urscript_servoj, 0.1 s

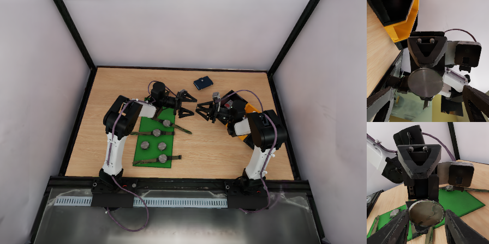R joints 12 108 36 71 -63 18, 343 -79 163, 26 97 -1, 91 -25 -32, 39. L joints -26 124 67 53 75 -105, 346 -50 167, -20 -98 -3, 30 -9 95, 76. Camera -203 19 972, 50 -2 -87, 1 -100 3
servoj([0.2043, 1.8781, 0.6223, 1.2374, -1.0991, 0.3176]) # right
rq_move(149) # right
servoj([-0.4513, 2.1588, 1.1696, 0.9248, 1.3106, -1.8348]) # left
rq_move(48) # left

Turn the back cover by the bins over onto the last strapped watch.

servoj([0.2043, 1.8781, 0.6223, 1.2347, -1.0991, 0.3176]) # right
rq_move(164) # right
servoj([-0.4660, 2.1651, 1.1769, 0.9027, 1.2686, -1.8345]) # left
